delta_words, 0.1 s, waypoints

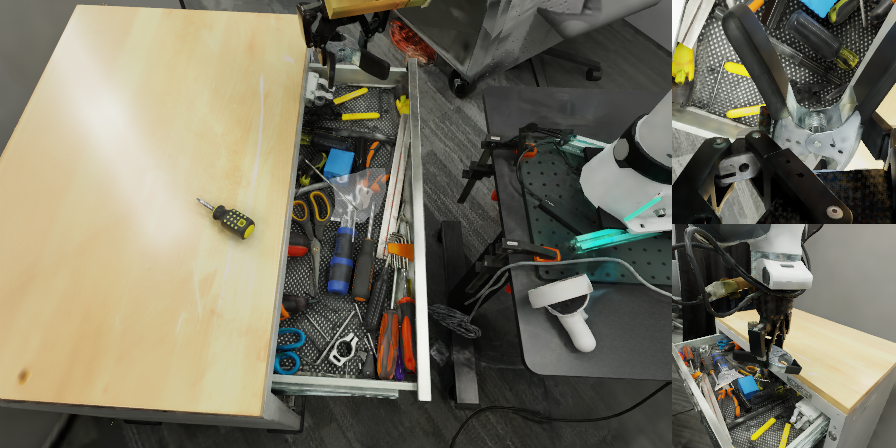R 14 499 559, -3 100 -2, -94 -4 -34, 61. Camera 559, 1 89 45, 100 -1 0

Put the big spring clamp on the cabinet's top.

R left 47 up 4 away 20 tipaway 1 cw 2 tipright 2 close 40
